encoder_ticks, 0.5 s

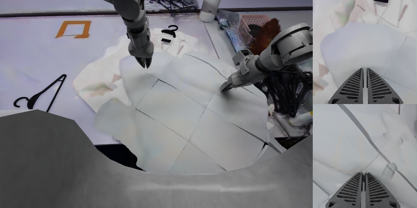R joints 63 -81 -160 -123 116 -38 -34, 287 -317 123, 28 5 -96, 20 -98 0, 7. L joints -44 33 130 -106 -160 22 49, 393 85 189, 27 -4 -96, -16 -99 0, 10. Base. Head 0 60. Camera -111 26 653, 51 1 -86, 0 -100 -1
2761,1130,226,648,3370,1611,1662,7,1553,2427,3523,841,231,2294,2602,10,0,0,2048,2048,2725

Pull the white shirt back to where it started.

2767,1128,228,649,3374,1598,1660,7,1553,2427,3523,841,231,2294,2602,9,0,0,2048,2048,2725
